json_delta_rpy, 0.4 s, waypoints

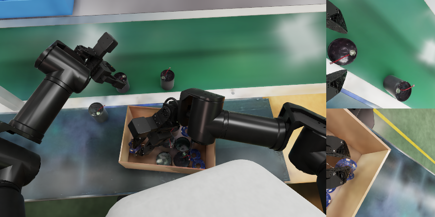R 311 111 85, -23 55 -80, 92 39 0, 17. L 614 175 81, 28 -40 -87, -82 -57 0, 74. Camera 148 28 861, 38 -2 -93, -7 -100 0

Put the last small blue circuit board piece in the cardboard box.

{"right": {"position": {"x": -1.3, "y": 0.9, "z": -23.7}, "rotation": {"roll": -0.1, "pitch": 0.0, "yaw": -0.6}, "grip": 0.12}, "left": {"position": {"x": -0.4, "y": 0.4, "z": -13.7}, "rotation": {"roll": 0.1, "pitch": 0.1, "yaw": -0.1}, "grip": 0.81}}
